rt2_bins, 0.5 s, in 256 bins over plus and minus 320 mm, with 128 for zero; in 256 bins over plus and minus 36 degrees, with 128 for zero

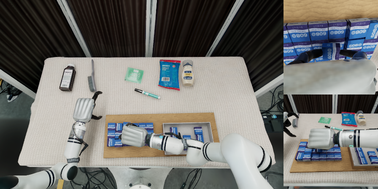R 349 50 53, 26 15 -95, -3 99 15, 32, tips -3 97 119, -14 128 140, -19 78 87, -34 80 74, -52 78 70. L 480 196 90, 41 -56 -72, 85 -4 52, 105, tips 9 67 142, 20 161 140, 24 79 86, 38 78 74, 53 77 64. Camera 198 -2 873, 40 0 -92, 1 -100 0

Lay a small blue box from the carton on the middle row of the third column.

0 129 128 125 129 128 128 146 128 128 129 128 129 128 128 128 128 128 128 128 128 128 128 128 128 128 128 128 128 0 128 128 128 128 128 128 128 128 128 128 128 128 128 128 128
